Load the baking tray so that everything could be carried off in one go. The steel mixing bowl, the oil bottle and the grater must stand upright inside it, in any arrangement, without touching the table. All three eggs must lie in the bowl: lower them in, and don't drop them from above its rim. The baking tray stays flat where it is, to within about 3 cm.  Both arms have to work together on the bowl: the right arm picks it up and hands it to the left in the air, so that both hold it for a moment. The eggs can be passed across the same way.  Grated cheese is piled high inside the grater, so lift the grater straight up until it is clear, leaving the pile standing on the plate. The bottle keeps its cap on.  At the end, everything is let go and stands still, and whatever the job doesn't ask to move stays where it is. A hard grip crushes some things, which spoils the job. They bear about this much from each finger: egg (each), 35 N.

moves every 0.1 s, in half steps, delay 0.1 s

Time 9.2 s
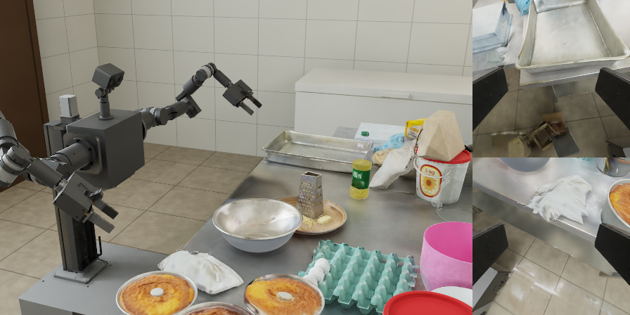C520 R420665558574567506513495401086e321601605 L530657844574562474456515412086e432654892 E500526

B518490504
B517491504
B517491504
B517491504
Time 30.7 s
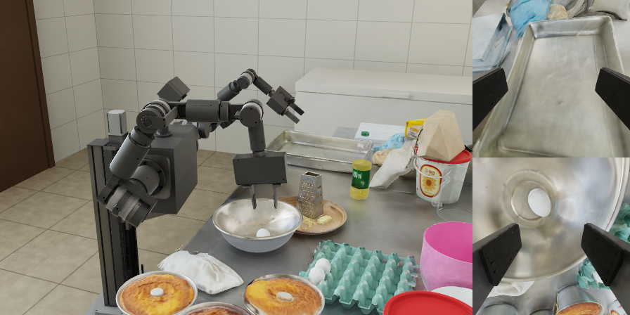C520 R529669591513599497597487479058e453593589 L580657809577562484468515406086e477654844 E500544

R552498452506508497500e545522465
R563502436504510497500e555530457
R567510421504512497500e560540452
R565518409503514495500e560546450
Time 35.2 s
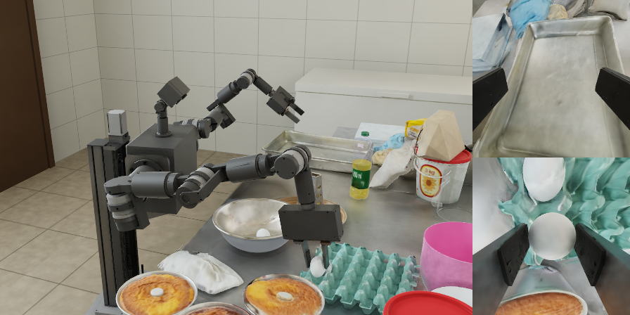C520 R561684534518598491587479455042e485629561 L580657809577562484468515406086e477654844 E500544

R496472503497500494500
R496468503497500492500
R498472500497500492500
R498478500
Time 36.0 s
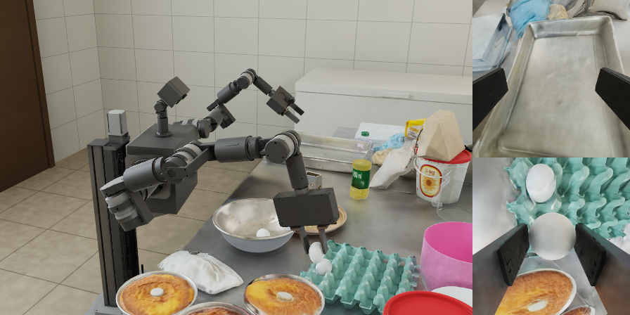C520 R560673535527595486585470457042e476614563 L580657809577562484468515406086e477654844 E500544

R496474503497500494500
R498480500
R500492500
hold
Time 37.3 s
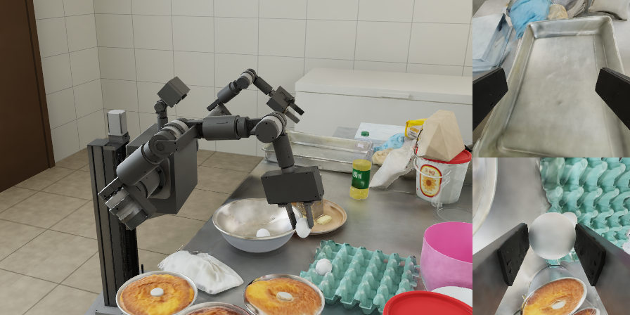C520 R550667564526596493586474457042e463600578 L580657809577562484468515406086e477654844 E500544

R416500617504504509500e437460577
R405510605504508509500e431466578
R402518587502512510500e431476576
R407522568500514510500e436486571
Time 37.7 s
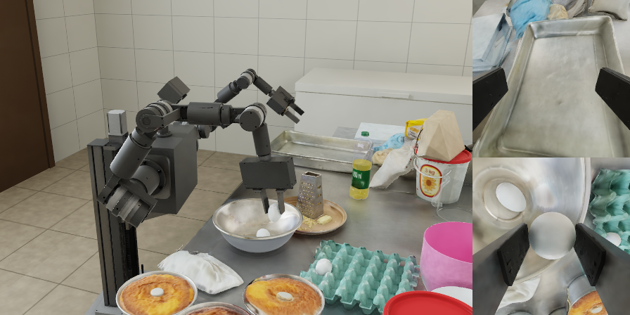C520 R530670587517598494586483451042e450593593 L580657809577562484468515406086e477654844 E500544

R414524550499516508500e441492564
R427524536499516506500e449498552
R447518522499512504500e462502539
R470512512498506502500e478502522
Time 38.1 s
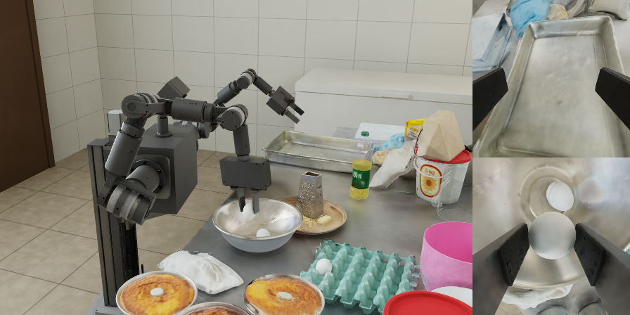C520 R514674595511599492581487442042e439591604 L580657809577562484468515406086e477654844 E500544

R491504504e491500508
hold
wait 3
R500512500
R500524500
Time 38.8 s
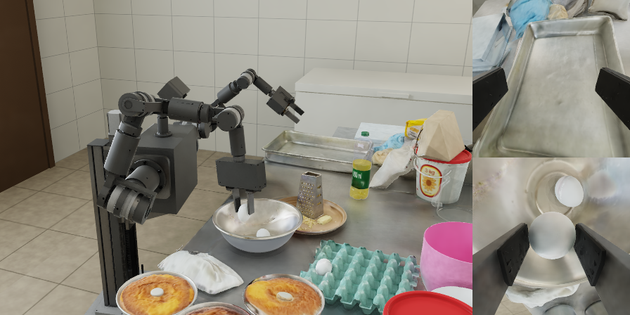C520 R513676595510599491580486441042e437591606 L580657809577562484468515406086e477654844 E500544

R500528500
R500528500e504494479
R500528500e506494475
R500526502
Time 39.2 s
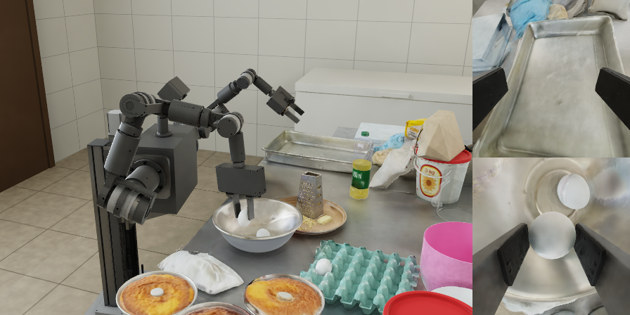C520 R513682596511599491580486441042e438591605 L580657809577562484468515406086e477654844 E500544

R500526500
R500528500
R500528500e509498482
R500526500e510498478
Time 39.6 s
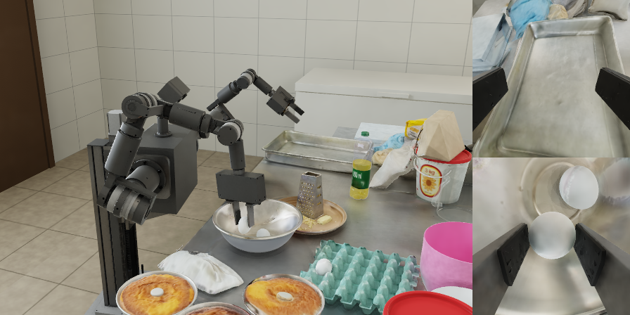C520 R513687596511599491580486441042e440591603 L580657809577562484468515406086e477654844 E500544

R500528500
R500526498
R500518500
R500514500
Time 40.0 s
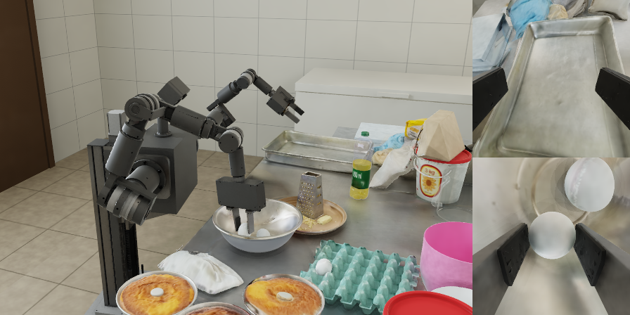C520 R513692595511599491580486441042e441590601 L580657809577562484468515406086e477654844 E500544

R500514500
R500514500e507498482
R500508500500502500517e505498483
R500502502500500500517
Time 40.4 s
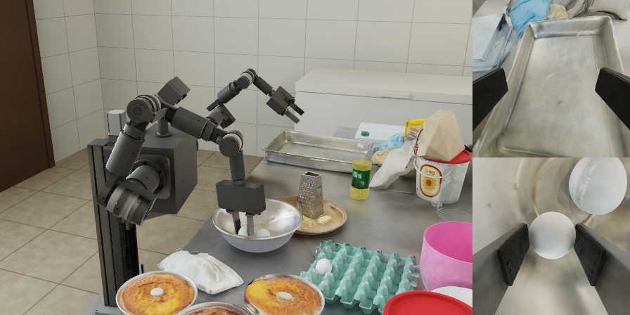C520 R513695595511599491579486441054e442590600 L580657809577562484468515406086e477654844 E500544

R500500500500500500505
hold
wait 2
R500488500
R500476500
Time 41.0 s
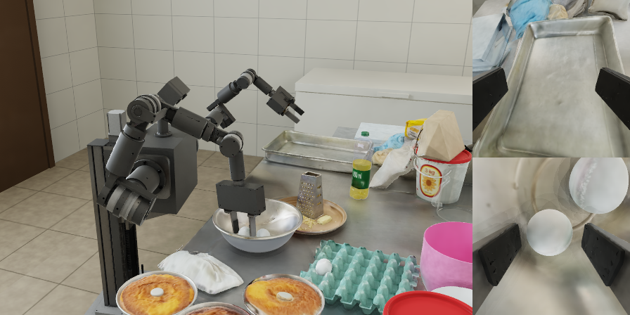C520 R512695596511599491579486441059e442590599 L580657809577562484468515406086e477654844 E500544

R500474500
R500474500
R500474500
R500474500
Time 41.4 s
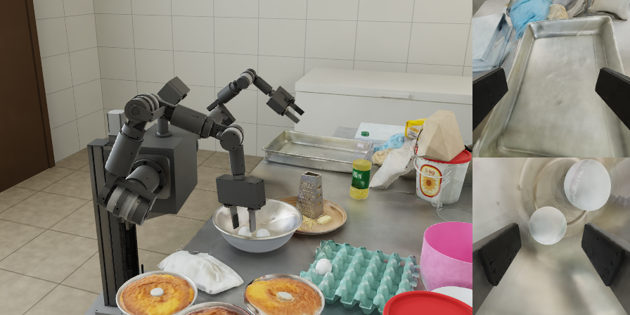C520 R512688596510599491579487441059e441590599 L580657809577562484468515406086e477654844 E500544

R500474500e495496485
R500474500e495496485
R500474500
R500474500
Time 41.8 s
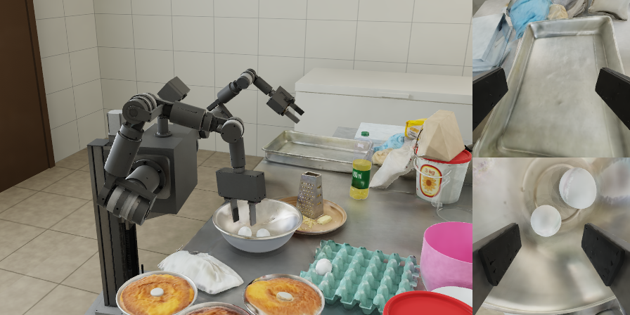C520 R512683596510599491579486441059e439589597 L580657809577562484468515406086e477654844 E500544

R500474500
R500474500
R500474500
R500474500
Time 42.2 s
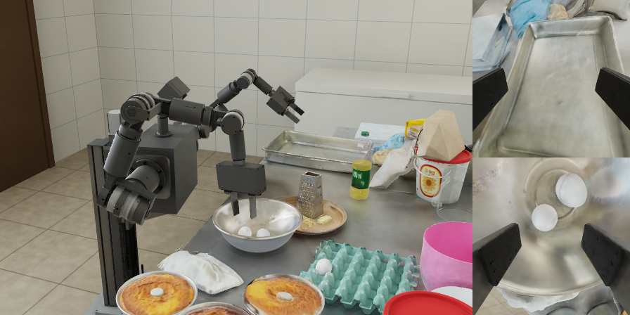C520 R513677596510599491579486441059e438589597 L580657809577562484468515406086e477654844 E500544

R500474500
R498474500
R498474500
R500476500
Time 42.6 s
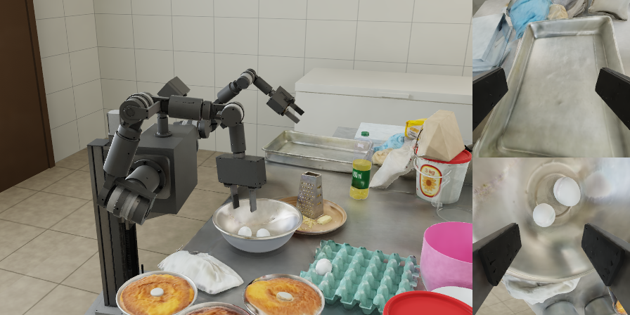C520 R512671596510599491579486440059e437589597 L580657809577562484468515406086e477654844 E500544

R500486500
hold
hold
hold
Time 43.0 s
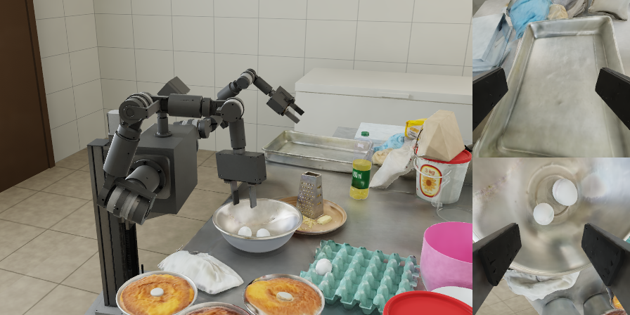C520 R512669596510599491579486440059e438589597 L580657809577562484468515406086e477654844 E500544

R506502497500502500500e504502497
R519504490503512495500e508502497
R535508481506526489500e511504496
R551510470507538484500e519506492
R564512462509546482500e527508491
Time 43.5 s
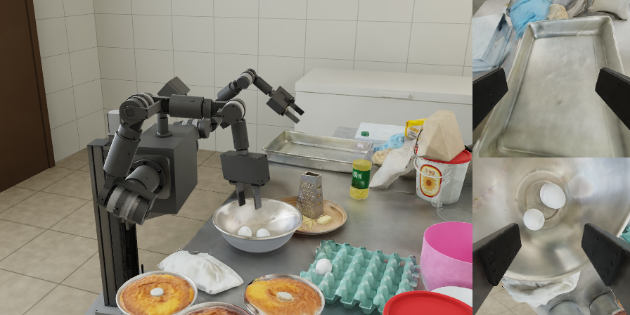C520 R520670592517598492566483427059e440589596 L580657809577562484468515406086e477654844 E500544

R571512453509554480500e531510490
R577512441510560478500e534510488
R579512433512562475500e534512488
R576512425513562473500e534514488
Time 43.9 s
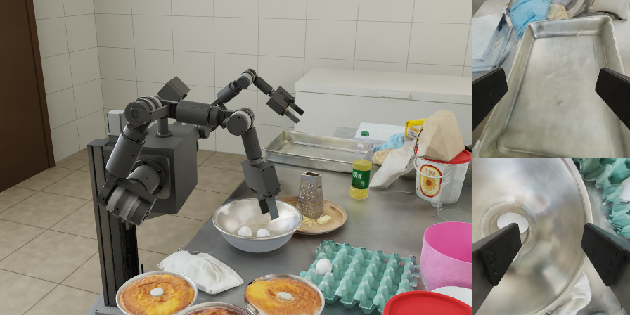C520 R536672580529595490524482405059e446591594 L580657809577562484468515406086e477654844 E500544

R571510420513560473500e532514488
R566504419512558475500e532514488
R555506423510554478500e530514488
R546504429510546478500e524512489
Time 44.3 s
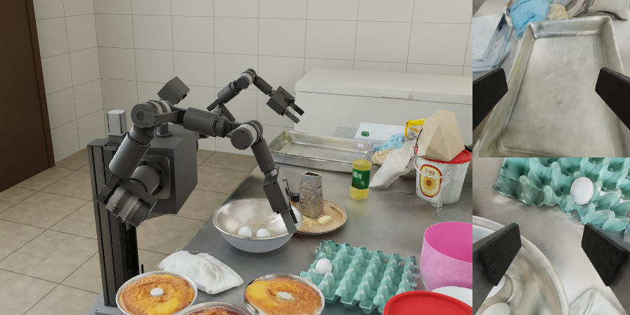C520 R549673565540590483482490402059e452593591 L580657809577562484468515406086e477654844 E500544

R536500439509536480500e519510490
R526500453505528485500e515508493
R515500473502516491500e509506496
R504500491e504502499
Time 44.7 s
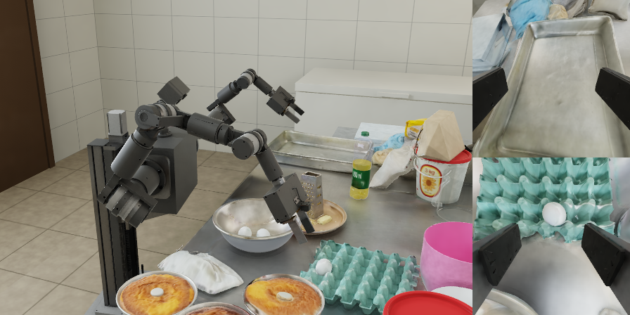C520 R557673553547585477456500410059e456595590 L580657809577562484468515406086e477654844 E500544

hold
hold
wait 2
R508510497500500500510
R513522494500500500510
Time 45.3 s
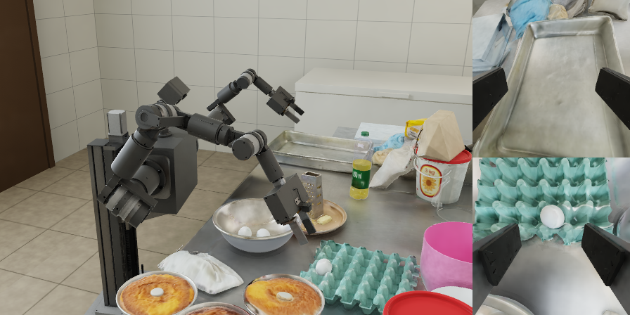C520 R558674552547585476456500410066e457596589 L580657809577562484468515406086e477654844 E500544

R513524492
R513522492
R515524493
R515524493
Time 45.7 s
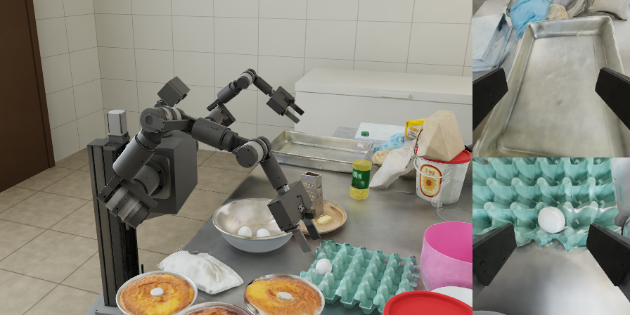C520 R561679550547585476455500411069e461598588 L580657809577562484468515406086e477654844 E500544

R509516494
R509516494
R513522494
R513524492
